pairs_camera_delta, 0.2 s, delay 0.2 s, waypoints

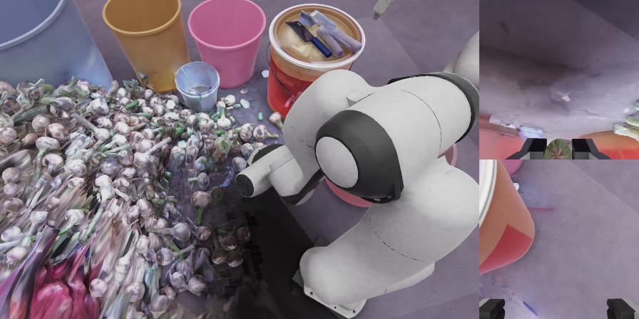R 483 -512 839, -6 34 94, 60 -74 31, 78. L 173 12 920, 57 -22 79, -70 -64 32, 19. Camera 900, -1 -43 -90

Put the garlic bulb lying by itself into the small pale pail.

L: position x=-83 y=-97 z=-9 rotation rx=+10.2 ry=-5.9 rz=+40.8 grip=-19
